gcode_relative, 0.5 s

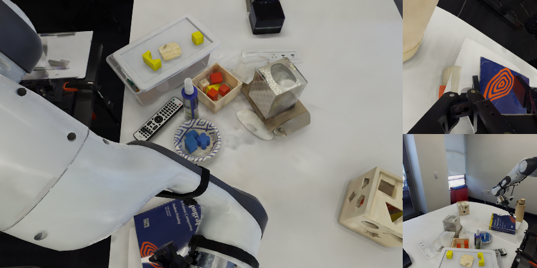R 388 -396 117, -66 18 -73, -29 83 47, 46. Camera 493 -391 783, 3 44 -90, 100 -8 -1

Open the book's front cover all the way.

G91 G1 X-0.2 Y-0.5 Z-0.3 A0.1 B0.0 C0.0 S45.3
